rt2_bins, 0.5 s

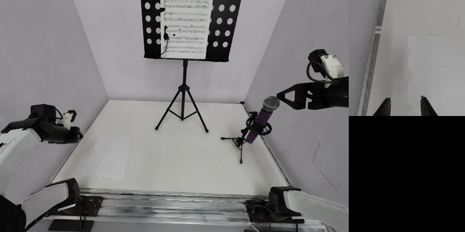R 196 -357 442, 83 23 -51, -26 96 0, 84. L 234 460 165, 57 8 -82, 11 -99 -2, 37. Camera -178 1 665, 76 1 -65, 3 -100 1

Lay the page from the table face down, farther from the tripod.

0 128 128 128 128 128 128 25 128 128 127 128 128 128 154
